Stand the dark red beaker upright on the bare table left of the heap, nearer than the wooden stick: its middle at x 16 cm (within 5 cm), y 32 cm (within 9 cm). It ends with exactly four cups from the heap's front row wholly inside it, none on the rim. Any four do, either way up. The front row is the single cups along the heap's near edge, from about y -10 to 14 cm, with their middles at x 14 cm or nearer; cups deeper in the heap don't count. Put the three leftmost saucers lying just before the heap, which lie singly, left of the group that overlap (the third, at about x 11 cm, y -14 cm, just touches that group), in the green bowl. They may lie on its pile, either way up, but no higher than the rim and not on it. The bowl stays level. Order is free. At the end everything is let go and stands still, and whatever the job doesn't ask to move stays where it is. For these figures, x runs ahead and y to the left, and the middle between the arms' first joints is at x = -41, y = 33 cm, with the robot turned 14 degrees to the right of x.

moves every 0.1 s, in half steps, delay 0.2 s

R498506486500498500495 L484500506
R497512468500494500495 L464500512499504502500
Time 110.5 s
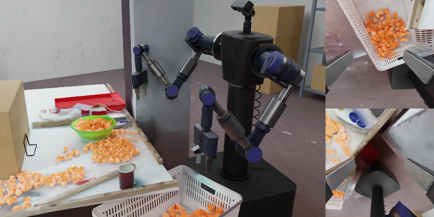C520 R465678797507600503543495590090e517661774 L544685573498600500467499594090e598673586

R495522438500486500494 L432500524497506505500
R493530415499480502494 L405500534497508505500
R491536399499472502494 L389498539497512507500
R489540389499466502494 L382498541498512510500
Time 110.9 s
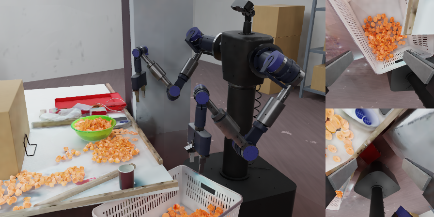C520 R464681789506600503537495593082e521660771 L534685576496600500469499595090e593671587

R491540386497462501494 L380498542497514512500
R490540388497460503494e523508497 L380498542497514512500
R490540388497460503494e513512506 L380498542497514512500
R490540388497460501494 L381496542497516512500
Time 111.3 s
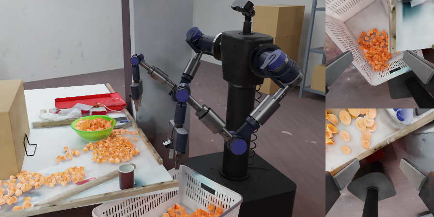C520 R461689765503600502512497599073e529659763 L509685585489599499476499597090e581665591

R490544392497462501494 L381498542498514510500
R491548395497464501494e501500498 L382498541497512512500
R495556421499472502494e496510514 L395502537496512509500
R497564444499476502494 L406506532497510505500
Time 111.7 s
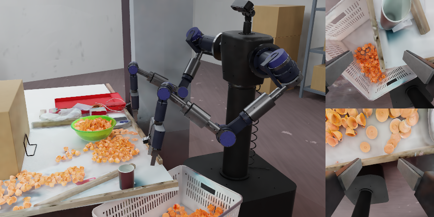C520 R458698742501600501483499598065e531660762 L483685593481598499486498599090e570657594

R500560467497484501494 L427516524498506504500
R503554484498490499494 L446524517498504504500
R504538491500494500494e495516526 L469522510498504504500
R504524495500496500500e492516527 L487518505
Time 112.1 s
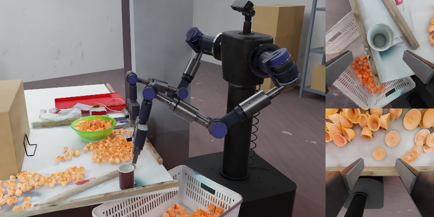C520 R456710732500600500468500595056e531661764 L465687599476597499491499600090e562650598

R503512497 L495510502
R503504497 L497502503
R503502497
R503502497
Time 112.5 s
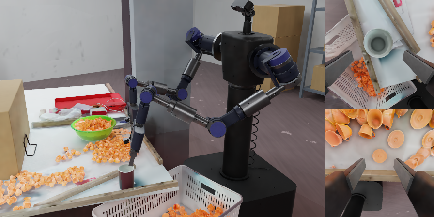C520 R456714732500600500466500594052e530664768 L462690600475597499492499600090e561649599

hold
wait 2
R503516499 L494518499
R502530501 L486534498
R504540502 L483550499
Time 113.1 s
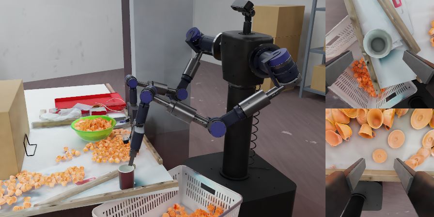C520 R456715732500600500465500594052e530664768 L462691600475597499492499600090e561649599

R504546502 L483558499
R502538501e495514524 L486556498
R502526501e491512524 L486552498
R499518502 L491538500
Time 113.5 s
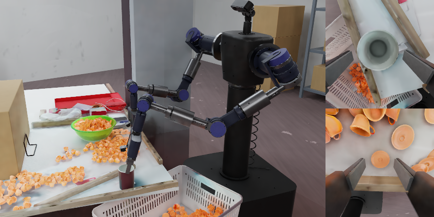C520 R457723731500600499465500594052e532666770 L458702600475597499492499600090e561650600

R500512500 L495524502
L497512501
hold
hold
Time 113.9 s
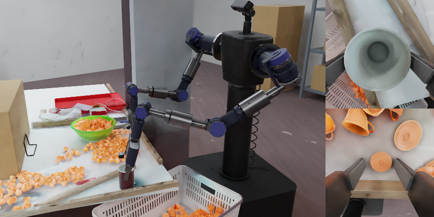C520 R457726731500600500466500594052e531667772 L456709600475597499492499600090e561650600

hold
R500502500500498500495 L498500499500500500495
R500502500500498500495 L500502500500500500495
R504502502500498500494 L500500500500500500494
R502498501500500500494 L501500498500500500494
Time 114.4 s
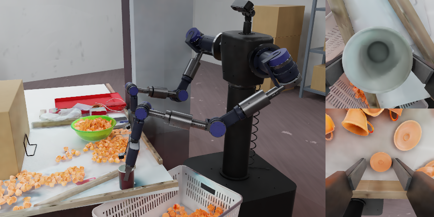C520 R457726731500600500466500594049e531667773 L456709600475597499492499600087e561650600

R502500501501500498494 L500500500500500500494
R502500501500500500494 L500502500500500500494
R501500498500500500494 L501500498500500500494
R500502500500500500494 L500500500500500500494
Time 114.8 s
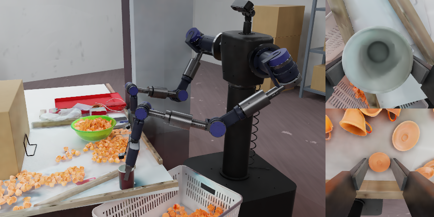C520 R457726732500600500466500594040e531667773 L456710600475597499492499600079e561650600

R500500500500500500494 L500500500500500500495
R501500498500500500495 L500500500500500500507
R500488500500500500495 L500482500
R499474502500500500507 L500464500
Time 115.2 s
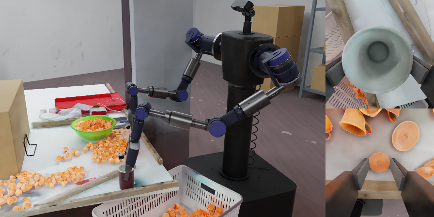C520 R456726732499600500466500594038e531667773 L456710600475597499492499600079e561650601

R488448501498500504500 L505452513
R476428504 L507438528
R453422507497500505500e451482502 L520458558
R434420509497500507500e440476506 L530482584
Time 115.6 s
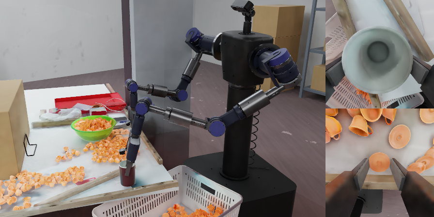C520 R456719732499600499466500594038e529666772 L458702601476597499493500600079e561649602

R423426515496500509500 L537494605
R416432516496500509500 L543502617
R406454518496500509500 L543504623
R397474519496500509500 L543502621e519518544
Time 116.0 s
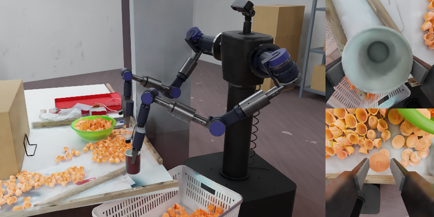C520 R442703734494600497465501594038e518660772 L464698620476597498492500600079e563653610

R391488521496502509500 L541500616e516512536
R391498521496502509500 L539502611
R400510520497500507500 L534510593
R410518518 L528518577
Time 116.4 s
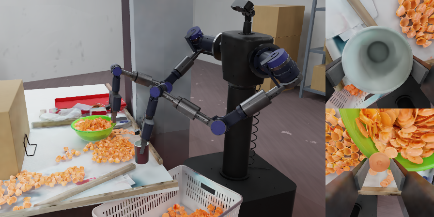C520 R420698738488599494465501594038e505653775 L473698645476597498492500600079e567656620

R432534515498500504500 L517538550e508508493
R449544510497500505500 L509554524e505508469
R471546506 L504548506
R480540504500500504500 L500538500
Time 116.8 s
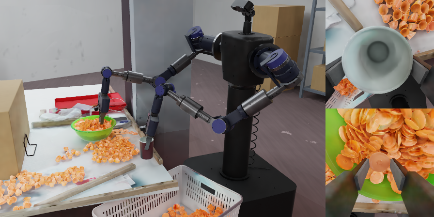C520 R403704742484598492465502594038e495646778 L478703661475597499493499600079e570658626

R489528504 L500524500
R497518501 L500514500e495498473
R500500500 L500500500500500500500
R500500500 L500500500
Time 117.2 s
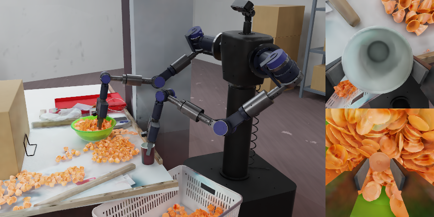C520 R400711742482598492465501594038e494646780 L479710661477597499493499600079e571659623

R500504500 L497510501
hold
hold
hold
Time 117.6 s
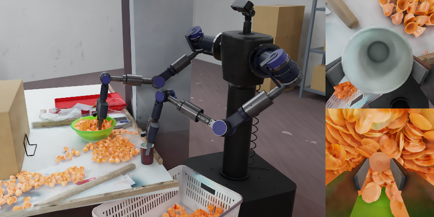C520 R400712742482598492465501594038e494646780 L478710661476597499493499600079e569658621

hold
R498500499500500500514 L500500500500500500514
R498500499500500500514 L500500500500500500512
L500498500
Le497498488
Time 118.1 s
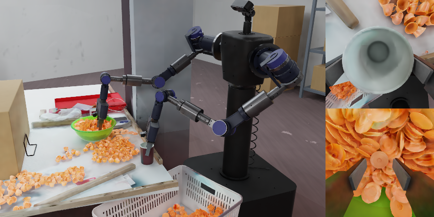C520 R400712742482598492465501594049e494646780 L478710661476597499493499600088e569658621

Le497498488
hold
hold
hold
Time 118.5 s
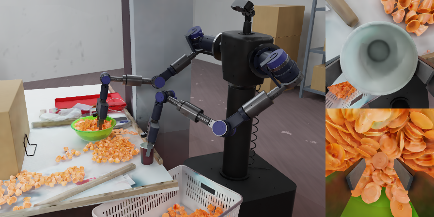C520 R400712742482598492465501594052e494646780 L479711661477597499493499600090e569658620

hold
R504482500 L500482500
R509466500 L500462500
R528448495501500498500 L501434498
R545434494502500496500 L502412496e469470481
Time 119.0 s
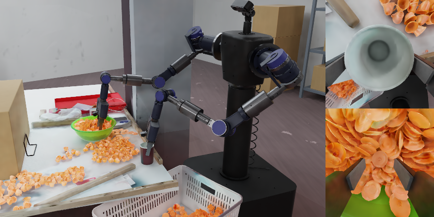C520 R400710743482598492465501594052e495647780 L479708661477597499493499600090e568657619

R575452490503500495500 L521426483e483484466
R601472487503500495500 L538446469
R614488486503500493500 L567472449
R619496486503500493500 L589490431
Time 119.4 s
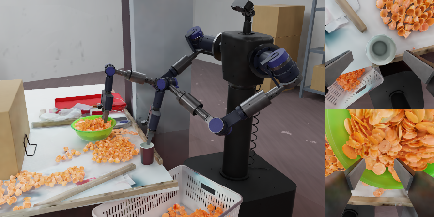C520 R412698741485599493465501594052e500650777 L481692659476597499493499600090e565654615

R608516486503500493500 L600500421
R594530486503500493500 L605500420
R565550492503500495500 L594498429
R544570496503500495500 L585502435
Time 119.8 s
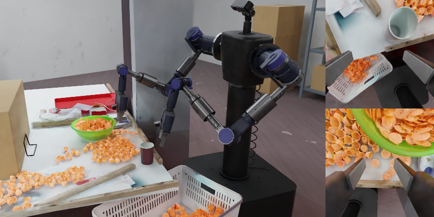C520 R435699739490599496465501594052e514659775 L500689644476597499493499600090e576663604

R525568498 L569500450
R512558499502500496500 L556500460
R504540500 L538500471
R503524499 L522500481
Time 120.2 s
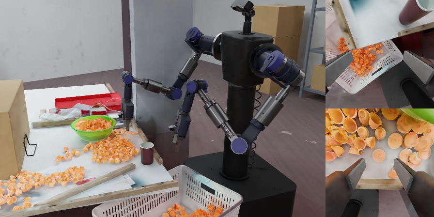C520 R444712738493600498465500594052e522665776 L517689631476597499493499600090e588669595

R500510500 L510500493e513508506
Le507506510
hold
hold
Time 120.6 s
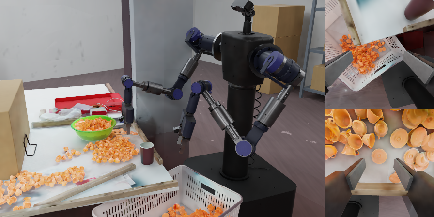C520 R444717738494600498465500594052e523665776 L521689627476597499492500600090e592671593

hold
R501518498
R499534497
R499540497
R499542497
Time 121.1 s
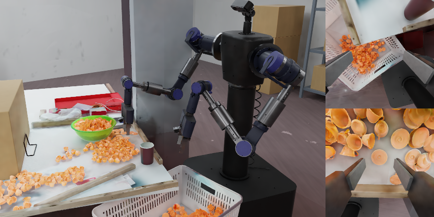C520 R444719738494600498465500594052e523666777 L521689628476597499493500600090e592671593

R498530499
R500516500
R500506500
hold
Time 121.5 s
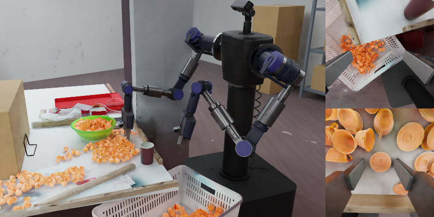C520 R444726737494600498465500594052e524667777 L521689628476597499493499600090e592671593

hold
hold
R500502500500498500495
R500502500500498500495
R500500500500500500494
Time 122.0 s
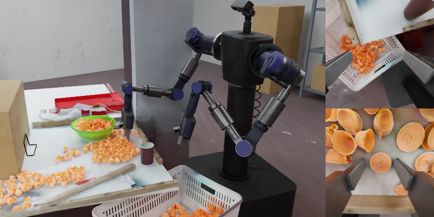C520 R443726737494600498466500594050e524667777 L521689628476597499493499600090e592671593

R506502496501498498494
R503500497500498500494
R502500501500500500494
R500500500500500500494
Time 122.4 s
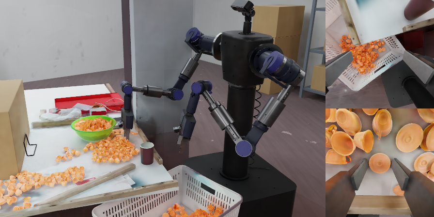C520 R443726737494600498466500594043e524667778 L521689628476597499493499600090e592671593

R500500500500500500494
R500500500500500500495
R500500500500500500495
R500484500500496500507
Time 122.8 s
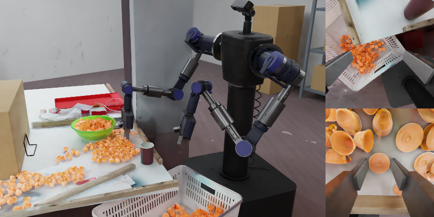C520 R443726737493600498466500594039e524667778 L521689628476597499493499600090e592671593

R500468500500494500500
R493436501501486503500
R488408501502476505500
R477398503504470506500
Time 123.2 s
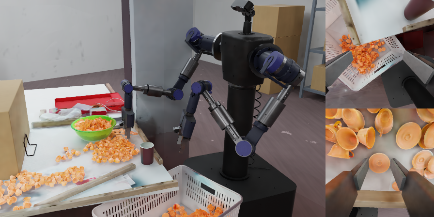C520 R445722737494600498462500592039e523666777 L521689628476597499493499600090e592671593

R470396504504464506500
R449420505501466507500
R435444508501468507500
R409470511500466509500
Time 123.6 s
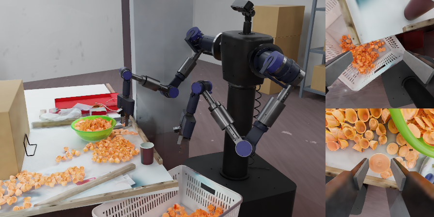C520 R439702737491600498440496580039e514661777 L521689628476597499493499600090e592671593

R388490514500462509500
R387502516500466509500
R391510516499472506500
R414530511499480506500
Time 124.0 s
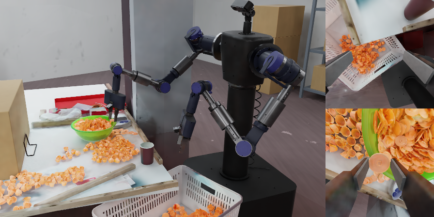C520 R419697740486599495421491560039e501654781 L521689628476597499493499600090e592671593

R437552508500484504500
R462554507501486503500
R482552505499488502500
R490536502499492502500
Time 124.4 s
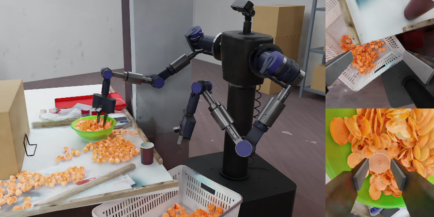C520 R403705742483598493412488547039e493648784 L521689628476597499493499600090e592671593

R495522502
R498510499
hold
hold
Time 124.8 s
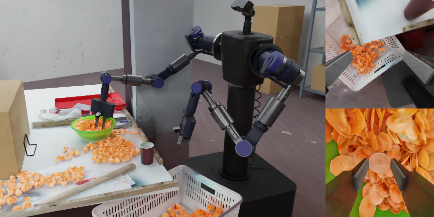C520 R401711742482598492411487543039e493648786 L521689628476597499493499600090e592671593

hold
R499500502500498500514
R499500502500498500512
hold
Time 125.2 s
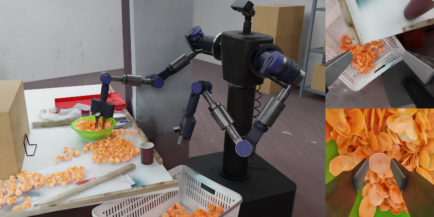C520 R401712742482598492410487542044e493648786 L521689628476597499493499600090e592671593

hold
hold
hold
hold
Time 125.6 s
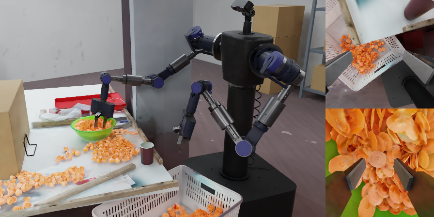C520 R401711742482598491410487542051e492648786 L521689628476597499493499600090e592671593

hold
R503482499503494499500
R507464499506490496500
R524442496511480494500
R539424492517470492500
R556444488527454488500
R568464487536442488500
